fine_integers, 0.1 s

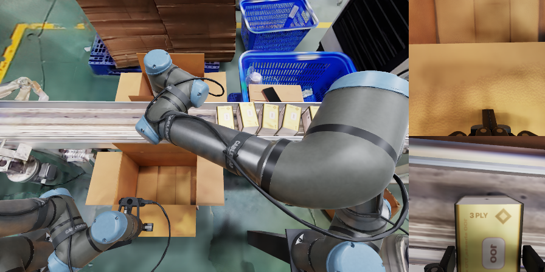R 496 35 79, 0 1 -100, 10 -99 -1, 75. L 83 145 -58, 0 -1 -100, 0 -100 1, 0. Camera 99 -99 802, 40 0 -92, 1 -100 0
49600,3525,7944,-31320,-1607,68,7465,8340,14513,-5810,31361,-3,-41,24

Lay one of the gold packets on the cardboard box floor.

49627,3533,7621,-31308,-1612,81,7460,8333,14524,-5818,31374,-3,-50,0
